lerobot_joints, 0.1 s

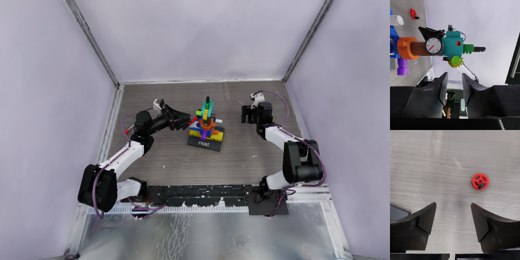R joints 4 85 41 13 -2 -3, 406 -268 99, 85 10 -51, 14 -99 3, 75. L joints -19 69 35 34 40 -90, 280 63 276, 51 -86 -1, 1 -1 100, 32. Camera -164 11 956, 49 2 -87, -1 -100 -3
{"right_j1.pos": 4.2, "right_j2.pos": 85.1, "right_j3.pos": 41.3, "right_j4.pos": 12.9, "right_j5.pos": -1.6, "right_j6.pos": -3.5, "right_grip.pos": 84, "left_j1.pos": -19.1, "left_j2.pos": 69.3, "left_j3.pos": 34.7, "left_j4.pos": 34.0, "left_j5.pos": 40.4, "left_j6.pos": -89.7, "left_grip.pos": 36}

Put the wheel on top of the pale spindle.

{"right_j1.pos": 1.7, "right_j2.pos": 99.1, "right_j3.pos": 43.6, "right_j4.pos": 26.2, "right_j5.pos": 11.8, "right_j6.pos": 5.9, "right_grip.pos": 84, "left_j1.pos": -19.1, "left_j2.pos": 69.2, "left_j3.pos": 34.6, "left_j4.pos": 34.8, "left_j5.pos": 40.3, "left_j6.pos": -90.0, "left_grip.pos": 37}
